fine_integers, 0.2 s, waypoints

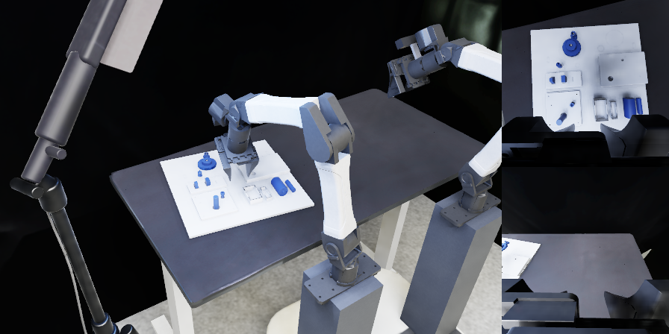R 339 -251 235, 77 0 -64, 1 -100 0, 74. L 377 323 109, 38 -11 -92, -24 -97 2, 51. Camera -520 848 886, 69 -43 -58, -53 -85 0
33925,-25056,23461,28475,152,13264,7400,37715,32339,10938,29903,-3498,6149,5149

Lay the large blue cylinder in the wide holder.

33920,-25060,23424,28484,150,13245,7400,36186,25460,12295,30199,-2863,6169,5156
